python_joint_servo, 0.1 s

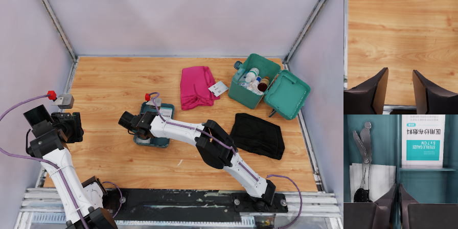R joints 64 138 116 -53 40 65, 299 116 43, 66 -10 -74, -13 -99 3, 2. L joints 35 47 54 -56 22 24, 202 380 207, 71 3 -70, 3 -100 -1, 37. Camera -170 18 979, 50 2 -87, 2 -100 -1
right.servo_j([1.122, 2.410, 2.029, -0.921, 0.702, 1.140])
right.gripper.move(0.002)
left.servo_j([0.606, 0.820, 0.936, -0.971, 0.392, 0.424])
left.gripper.move(0.037)

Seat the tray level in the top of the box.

right.servo_j([1.096, 2.272, 2.071, -1.071, 0.701, 1.164])
right.gripper.move(0.000)
